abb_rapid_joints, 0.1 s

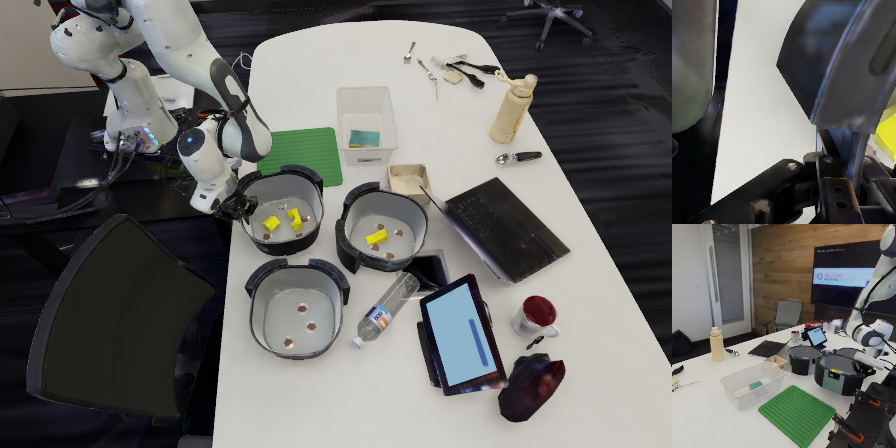R joints -50 31 6 -142 75 175 -37, 266 -327 117, 17 2 -99, 98 11 17, 6. Camera 443 -1034 1120, 7 55 -83, 99 -13 0
MoveAbsJ [-50.2,30.5,5.7,-141.7,74.9,175.5,-37.5], vmax, fine, tool0;
g_MoveTo 5.8;

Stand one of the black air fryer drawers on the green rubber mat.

MoveAbsJ [-50.9,31.5,6.1,-141.0,75.8,175.7,-38.8], vmax, fine, tool0;
g_MoveTo 0.4;
